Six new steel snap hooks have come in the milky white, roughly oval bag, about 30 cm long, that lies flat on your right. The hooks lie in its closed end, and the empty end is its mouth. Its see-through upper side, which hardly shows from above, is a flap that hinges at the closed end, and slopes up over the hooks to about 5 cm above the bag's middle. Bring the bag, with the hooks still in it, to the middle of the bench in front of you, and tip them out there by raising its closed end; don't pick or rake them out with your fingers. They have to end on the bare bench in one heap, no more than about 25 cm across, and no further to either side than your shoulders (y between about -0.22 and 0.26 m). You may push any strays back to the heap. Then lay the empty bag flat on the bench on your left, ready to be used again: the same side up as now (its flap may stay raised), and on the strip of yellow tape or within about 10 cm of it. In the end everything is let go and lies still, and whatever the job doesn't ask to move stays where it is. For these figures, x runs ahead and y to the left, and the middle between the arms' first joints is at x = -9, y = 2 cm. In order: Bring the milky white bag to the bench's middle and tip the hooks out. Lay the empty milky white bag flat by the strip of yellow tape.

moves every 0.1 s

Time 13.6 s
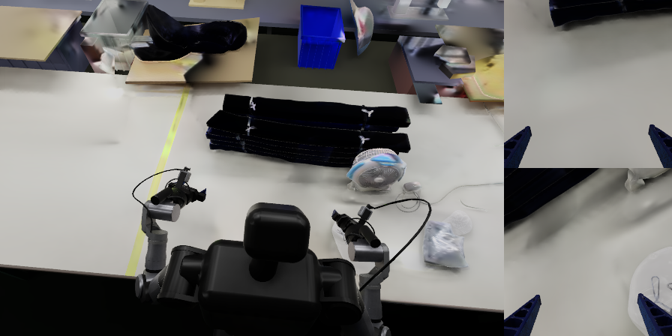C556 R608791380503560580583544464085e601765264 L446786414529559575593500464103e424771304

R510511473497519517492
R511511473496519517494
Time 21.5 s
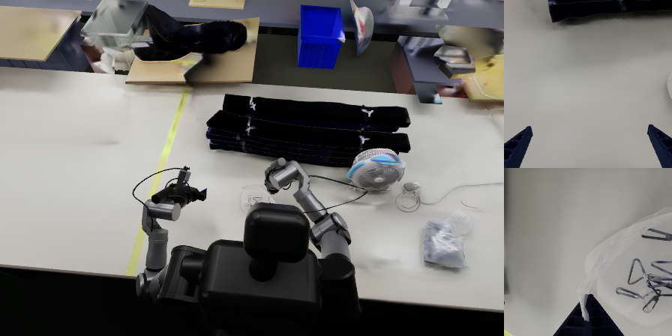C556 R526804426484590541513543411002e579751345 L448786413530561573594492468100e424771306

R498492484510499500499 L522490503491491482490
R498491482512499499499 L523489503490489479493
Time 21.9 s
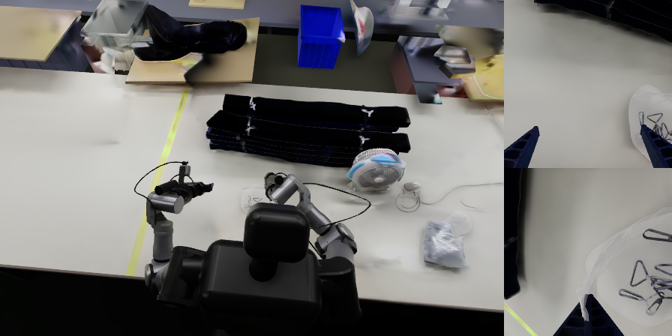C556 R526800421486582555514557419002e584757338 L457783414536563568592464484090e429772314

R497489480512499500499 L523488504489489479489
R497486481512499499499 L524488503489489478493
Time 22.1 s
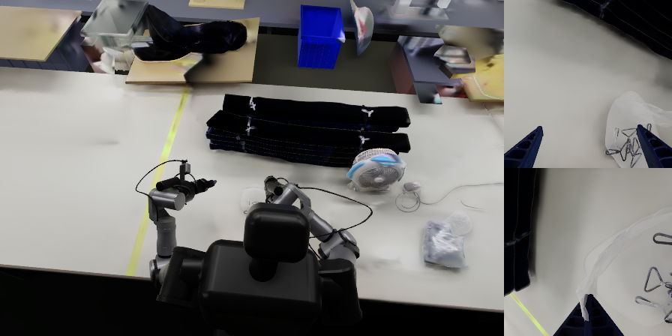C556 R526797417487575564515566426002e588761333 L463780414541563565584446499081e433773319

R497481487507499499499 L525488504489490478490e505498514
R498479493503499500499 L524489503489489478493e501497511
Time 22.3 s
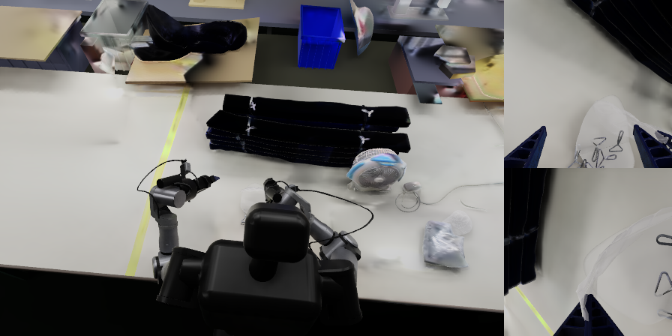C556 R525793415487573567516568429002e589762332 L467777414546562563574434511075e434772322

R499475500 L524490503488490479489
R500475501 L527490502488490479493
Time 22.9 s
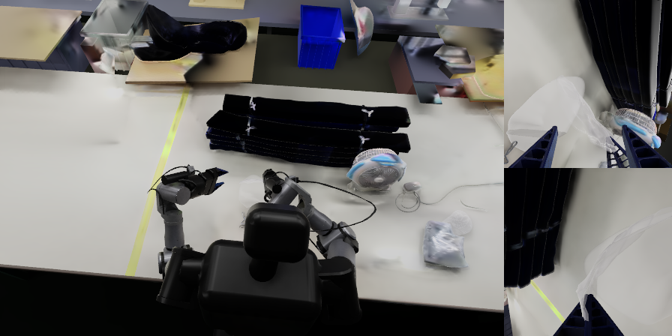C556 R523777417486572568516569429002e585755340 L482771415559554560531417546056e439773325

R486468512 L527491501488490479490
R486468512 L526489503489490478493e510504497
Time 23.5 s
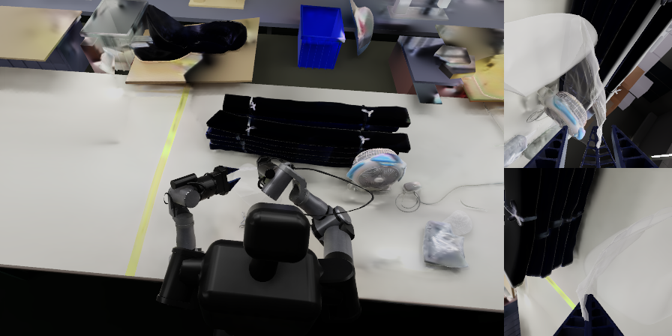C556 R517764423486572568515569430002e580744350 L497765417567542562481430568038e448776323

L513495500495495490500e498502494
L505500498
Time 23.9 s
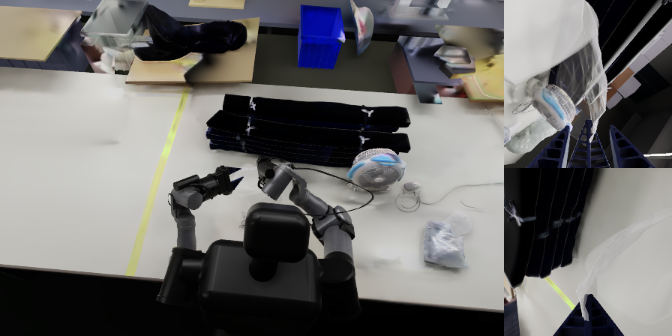C556 R517764423486572568516569430002e580744350 L499764416567540562475433570036e448776322

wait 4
L507505507
L513509514
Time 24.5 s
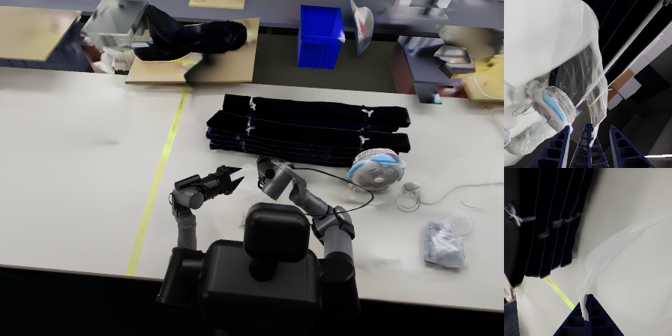C556 R517764423486572568516569429002e580744350 L501765418567540562476433570036e448776322

L519510516500501499492e494496508
L519509517500501500492e489495509
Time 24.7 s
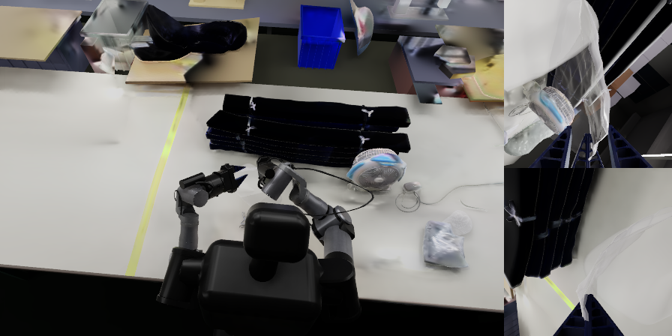C556 R517764423486572568516569429002e580744350 L504767421567540562475433570031e448776324

L516511514500501501483
L515508513500500500487
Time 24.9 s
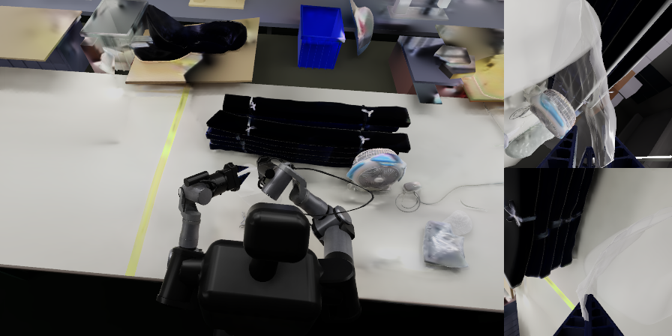C556 R517764423486572568516569429002e580744350 L507769424567540562476432570020e447775326

L510505508500500500476e491495506
L506501504500501500483e483494504
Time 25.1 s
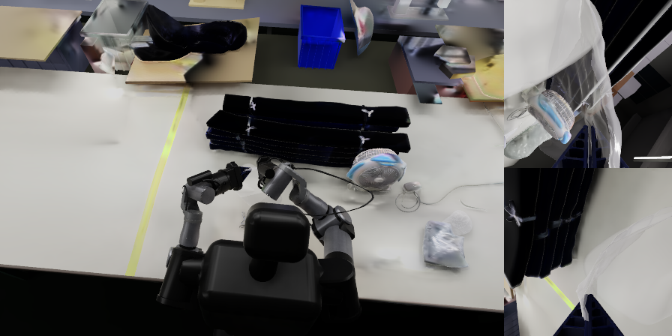C556 R517764423486572568516569429002e580744350 L509770425567540562475433570004e445774327

L501502501500501500494
hold
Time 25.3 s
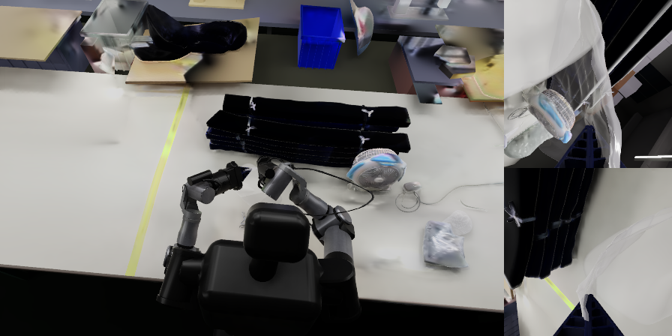C556 R517764423486572568515569429002e580744350 L509770426568540562476433570002e444773327

hold
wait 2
R500500499500500500525
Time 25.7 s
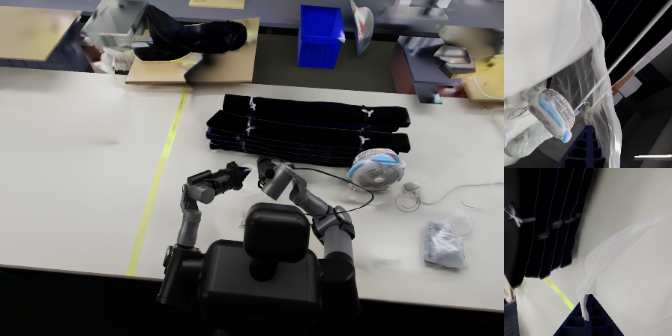C556 R517764423486572568516569429005e580744350 L510770426568540562476433570002e444773327

R500499498500500500525
R503489489500500500532
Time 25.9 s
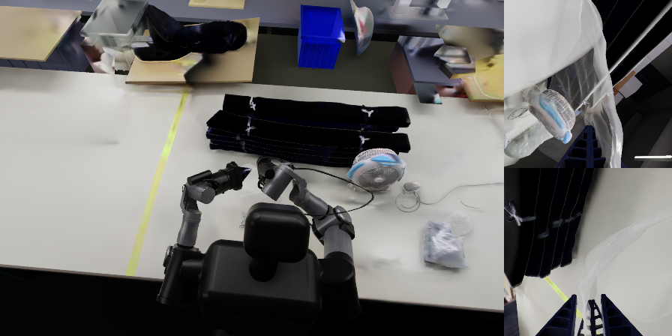C556 R517763421486573568516569429027e581743350 L509770426568540562476433570002e443773327

R506479480499500500517e509486506 Le489496501
R514478473496499499523e517480507 L489499496500497500498e483498493
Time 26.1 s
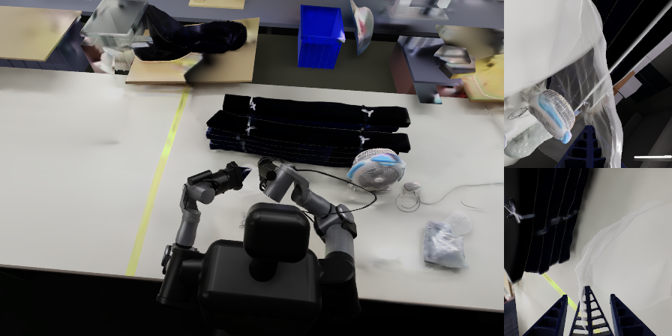C556 R518759416486574566516567428042e583741351 L509770425567540562475433570002e441773326

R523484469493498497516 L477500492500494501498
R529491469490498497519 L459500488500489500498
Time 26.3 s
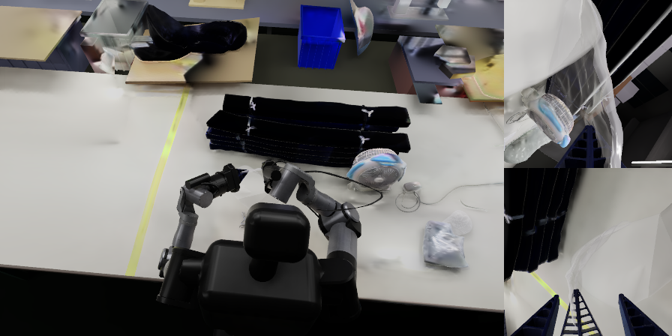C556 R523757409486579560519562424055e587738351 L504771423564540565472433569002e438774322

R531496470488498497512 L445498485500486500498
R534500470487498496518e536469499 L437499482501484500498
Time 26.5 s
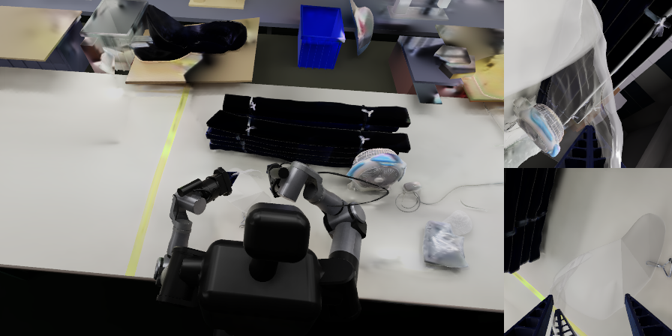C556 R529757402487585551522553418066e592734351 L492771420557541571465433566002e436775315

R535499471488498495512e538466497 L436498481501484500498
R534500471488497495518 L434499481500483500498
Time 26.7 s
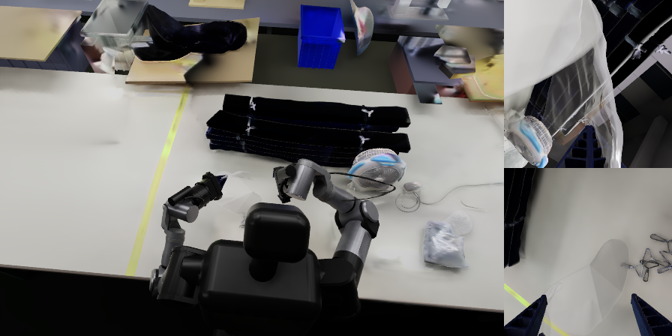C556 R536757395489590543526544414077e599727350 L479772417548541577458433562002e433775306

R533500470487497495512 L435498482501483500498
R534500469486498496518e529475489 L435498482501483500498
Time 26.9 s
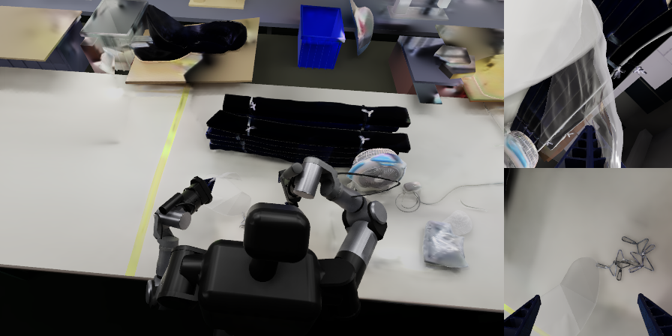C556 R542758387490594533529534411087e605723348 L466772414539541583452433556002e432775298

R534500470487498496512 L436499481501484499498
R528501477490498496513 L437506485501486499498
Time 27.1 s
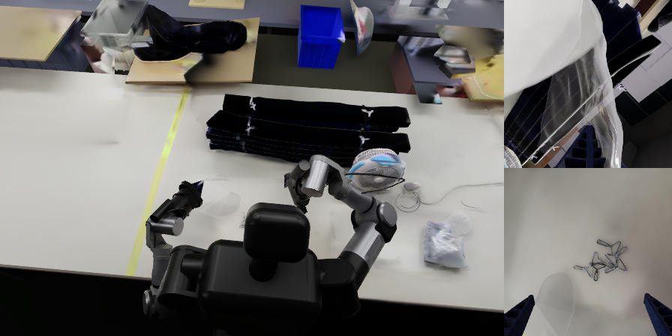C556 R548758381492597524532525409097e610719345 L453773410530540586446433550002e431774290

R522501482492499497507e517483490 L437514489500488500498
R512500491495500498500e513482492 L437522493499489499498
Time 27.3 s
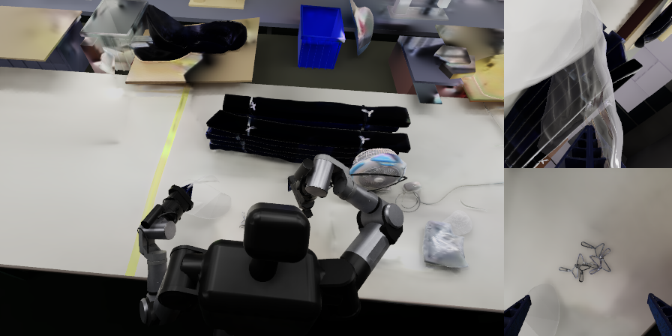C556 R552758378493598518533520408102e613717343 L441776409523541588442433546002e430773286

R504500499 L437526496500491499498
L438528496500491499498e487491490
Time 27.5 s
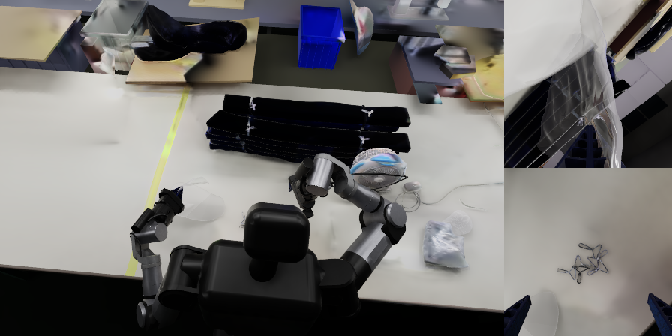C556 R552758377494598518533519408102e614714343 L429782409519540590439433543002e428771283

Re507486495 L437528496499490499498
Re508481494 L438528496499491500498
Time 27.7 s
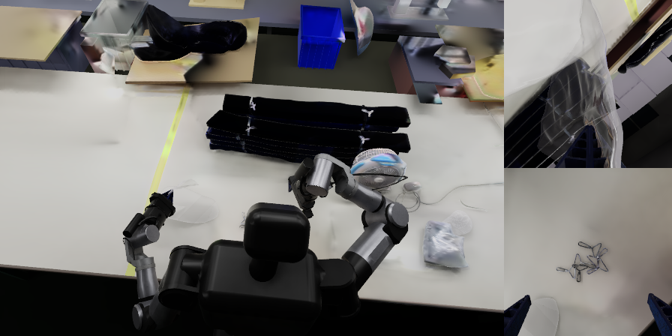C556 R552758377493598518533519408102e614712342 L417788408513541590437434540002e426770282

R503499501 L437527497500491500498
L437526497500491499498
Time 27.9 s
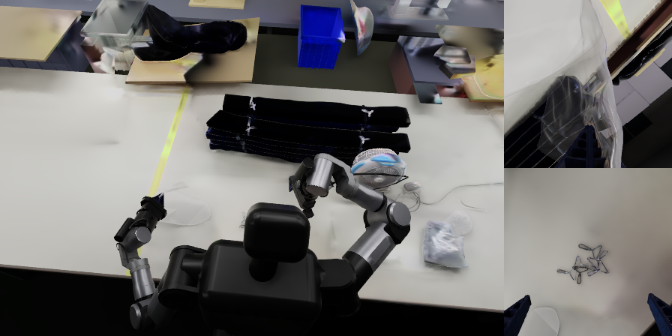C556 R552758377494598518533519408102e615711342 L405795407508542590435434537002e424769283

L438525498500491499498
Re507478493 L437525498500491499498
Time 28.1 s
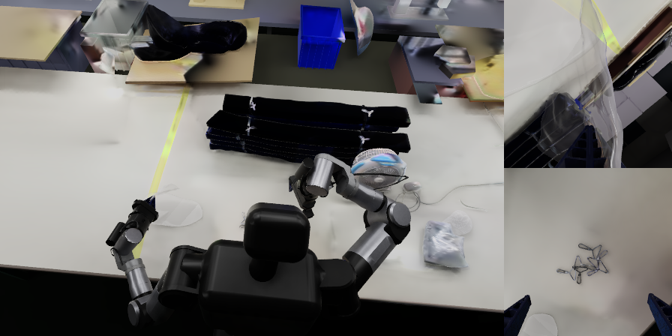C556 R552758377493598518533519408102e615710341 L393801407504542591433434533002e422769286

Re507475492 L437525498500491499498
R502500501 L440523499500491499498
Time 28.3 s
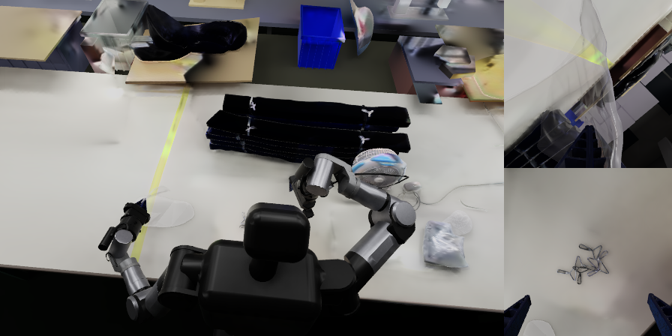C556 R552758377494598518533519408102e616706340 L381807407499543590431434530002e420768291

L444522499500491498498
L455517500501494498498
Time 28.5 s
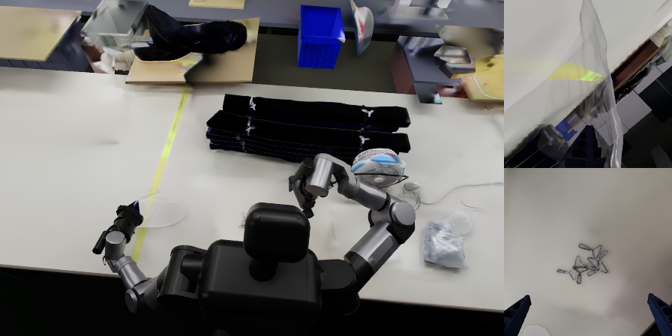C556 R552758377494598518533519408102e616706340 L373811407495543590430435528002e419768296

Re504482494 L465512501501496499498
Re504481494 L474508502501497499498
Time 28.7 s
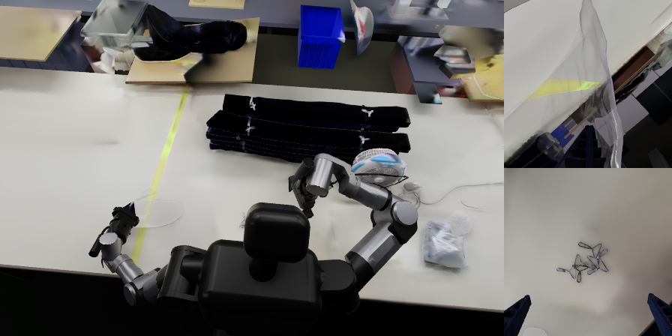C556 R552758377494598518533519407102e617703339 L366815407494543590429435526002e416766302

R502500501 L478506502
L486501502
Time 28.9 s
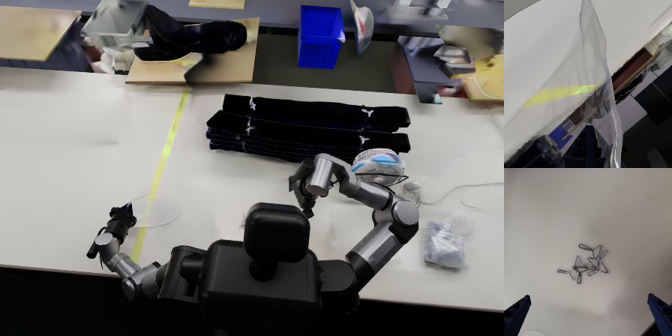C556 R552758377494598518533519407102e617702339 L363816407494542590429435525002e415764306

L492500501
L495499500
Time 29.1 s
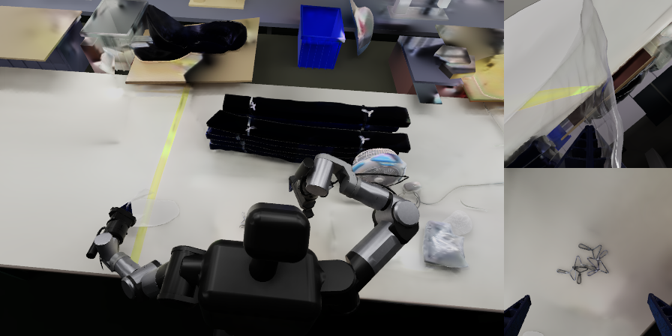C556 R552758377494598518533519407102e617702339 L362816407494542590428435525002e414764307

L496499500
L496499499
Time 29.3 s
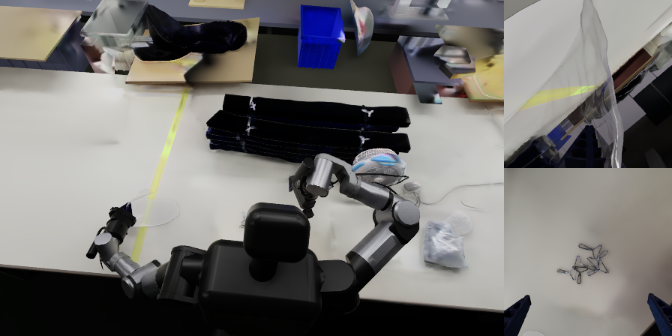C556 R552758377494598518533519407102e617701339 L362816407494542590428435525002e414764307

L496499500
L496499500
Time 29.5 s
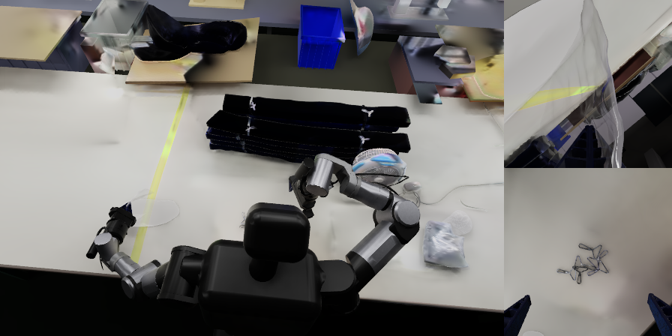C556 R552758377494598518533519407102e617701339 L362816407493542590428435525002e414764307

L496499500
L498499500
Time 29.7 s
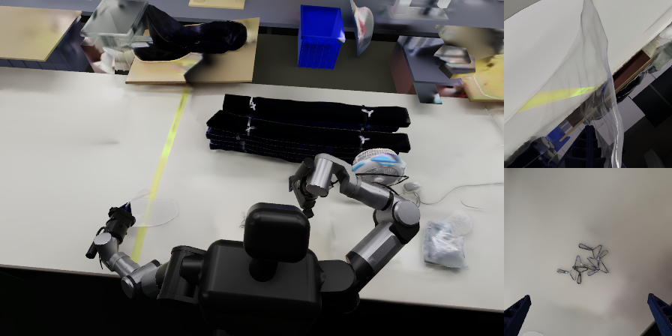C556 R552758377494598518533519407102e617701339 L362816407493542590428435525002e414764307

hold
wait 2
L500499499500499500524
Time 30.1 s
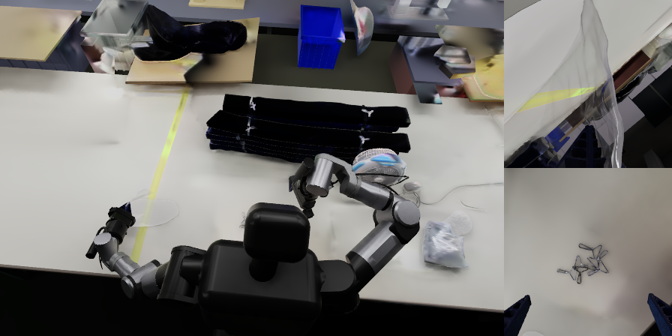C556 R552758377494598518533519407102e617701339 L361816407493542590428435525002e414764307

L500498499500499500524
L504494489500501500525
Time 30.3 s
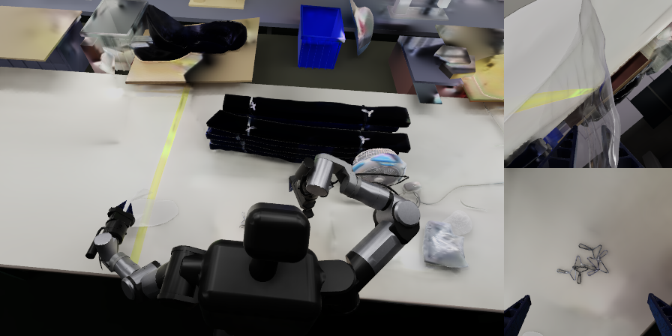C556 R552758377494598518533519407102e617701339 L361815406492542590428435524025e414764305

L505490479500501500510
L505486472497502502516
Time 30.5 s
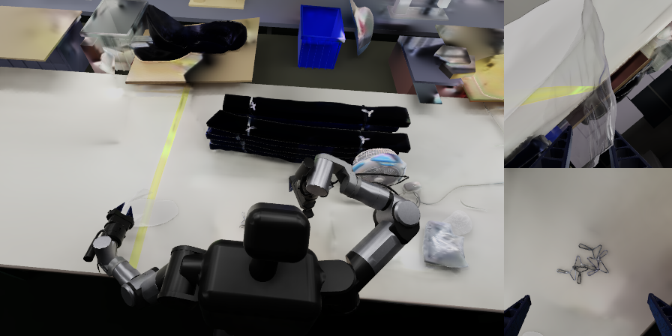C556 R552758377494598518533519407102e617701339 L361813401492543590428435525034e415765299

L505480472495503503512
L506476484488508506517
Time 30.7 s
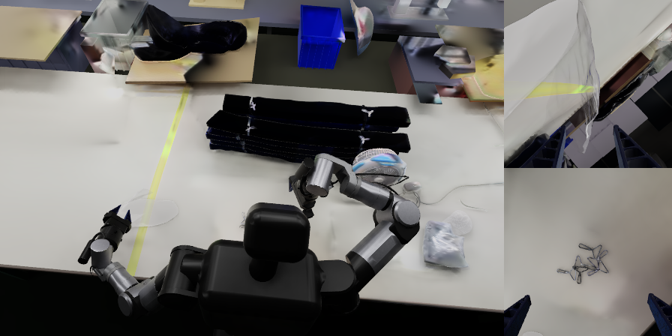C556 R552758377494598518533519407102e617701339 L361809396493548588430435529045e413763293

L508476493482513508511
L507471500480515510517
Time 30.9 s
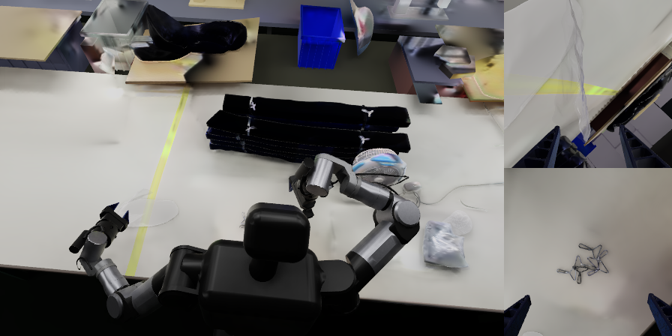C556 R552758377494598518533519407102e617701339 L362803395497558581437436544056e407756290

L507476497479514509512
L507476497479514509517
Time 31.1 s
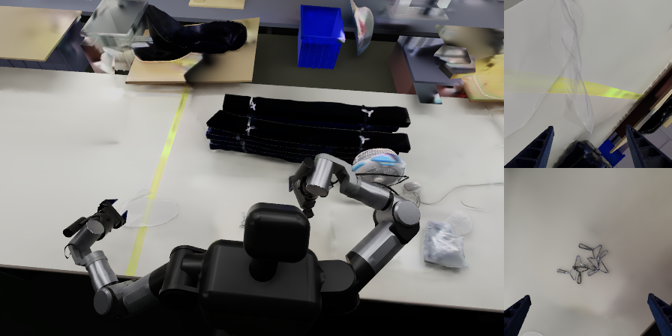C556 R552758377494598518533519407102e617701339 L362798394499569572447439559067e401748291

L506477496479513509511
L506477496478513509517
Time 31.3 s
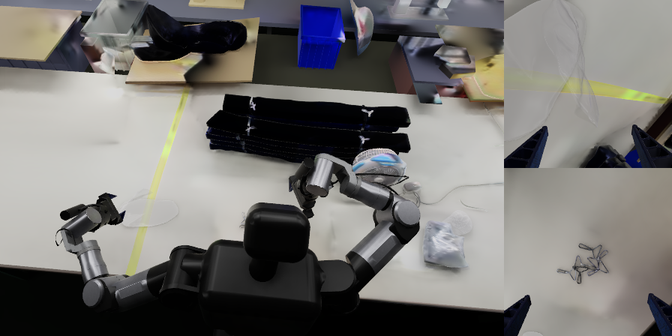C556 R552758377494598518533519407102e617701339 L363792394500579561457445572077e395739295

L505477496478513508512
L504476497479513508517
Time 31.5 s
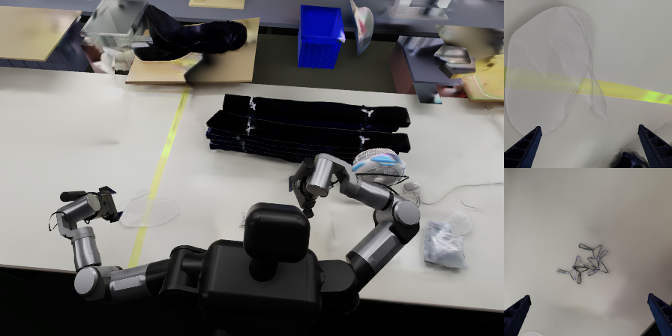C556 R552758377494598518533519407102e617701339 L363787393499588548468455583088e392730301

L504476496479512508511
L504481497483510507512
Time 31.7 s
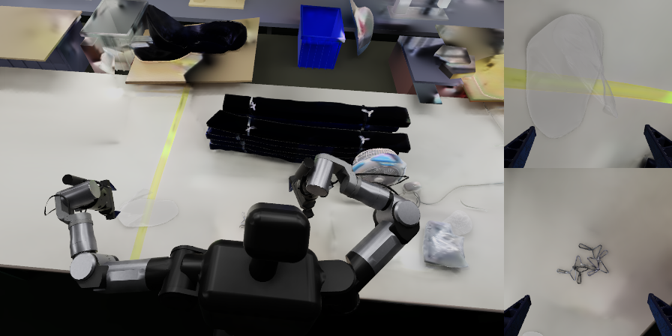C556 R552758377494598518533519407102e617701339 L364782392497593536477464591097e391722308

L503485498487508505507
L503495497492505502500
